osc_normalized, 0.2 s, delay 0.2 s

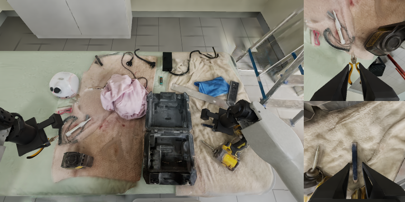R 536 -186 13, 6 13 -99, 95 -30 2, 32. L 442 489 130, -1 -1 -100, -84 -54 1, 26. Camera 328 111 678, 46 -1 -89, 0 -100 1

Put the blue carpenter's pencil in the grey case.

[-0.003, -0.002, 0.002, 0.003, 0.003, -0.003, 0.54, -0.028, -0.179, 0.043, -0.015, 0.013, -0.162, 0.55]
